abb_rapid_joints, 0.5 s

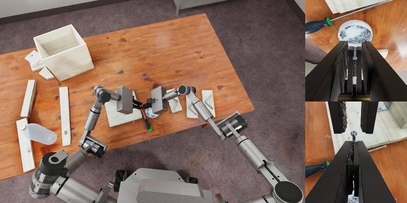R joints -18 94 74 -28 64 67 -78, 460 123 90, -10 67 -74, 99 15 0, 1. L joints 35 96 -97 -86 -36 99 -135, 454 160 108, 9 -63 -78, 99 16 -1, 16. Camera 52 52 1172, 38 3 -92, 10 -100 1
T_ROB_R: MoveAbsJ [-17.9,94.4,74.4,-28.3,63.7,67.1,-78.1], vmax, fine, tool0;
T_ROB_R: g_MoveTo 1.1;
T_ROB_L: MoveAbsJ [35.0,96.3,-96.6,-86.0,-35.9,99.2,-135.2], vmax, fine, tool0;
T_ROB_L: g_MoveTo 16.4;

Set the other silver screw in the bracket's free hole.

T_ROB_R: MoveAbsJ [-18.5,94.2,74.1,-28.6,63.5,67.0,-77.4], vmax, fine, tool0;
T_ROB_R: g_MoveTo 0.0;
T_ROB_L: MoveAbsJ [35.5,95.5,-95.3,-85.6,-36.9,97.8,-135.7], vmax, fine, tool0;
T_ROB_L: g_MoveTo 11.8;
